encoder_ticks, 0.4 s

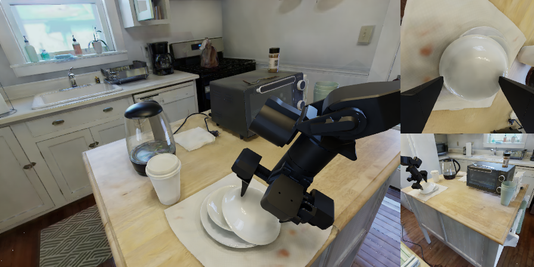R joints 22 123 99 -41 0 -90, 475 189 73, 39 15 -91, 84 34 42, 86. Camera 297 462 409, 72 -52 -46, -62 -78 -9
2297,3447,3174,1576,2050,1026,86

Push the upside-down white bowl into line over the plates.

2297,3520,3326,1431,2051,1026,86
